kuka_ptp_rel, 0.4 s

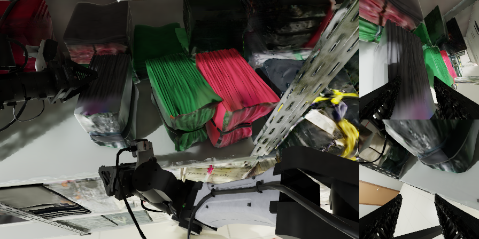R joints 63 117 53 45 8 54, 262 150 81, 56 76 -33, 37 -58 -73, 64. L joints 1 99 75 -16 45 -24, 457 195 209, 54 -70 -46, -24 -65 72, 64. Camera 53 7 574, 57 -7 -82, -11 -99 1

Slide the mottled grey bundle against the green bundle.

R: PTP_REL {A1 -1.28, A2 -25.22, A3 -15.08, A4 -16.34, A5 6.47, A6 -7.52}
R: GRIP(93.7)
L: PTP_REL {A1 9.76, A2 9.99, A3 6.26, A4 -9.02, A5 12.28, A6 37.49}
L: GRIP(79.6)
